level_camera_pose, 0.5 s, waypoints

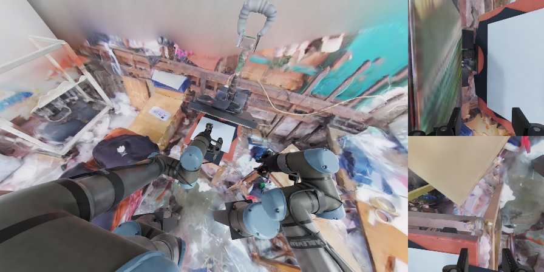R 331 587 216, -13 95 27, -37 20 -91, 39. L 70 538 397, 31 54 78, -19 84 -50, 58. Camera 747, 6 83 56, 100 -7 0
R583647304487595527463520409039 L517634349531554578481584450058

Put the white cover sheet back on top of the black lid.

R583647304487595527463520409040 L515657350533542584485591461058
